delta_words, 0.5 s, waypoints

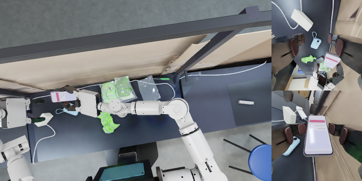R -478 1257 54, -91 36 21, 3 -45 89, 62. L -612 1262 -34, 21 98 3, -5 -2 100, 102. Camera 1446, 0 100 8, 100 0 0

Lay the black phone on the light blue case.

R left 18 down 119 near 78 tipnear 26 cw 16 tipright 7 close 32 L right 0 close 1
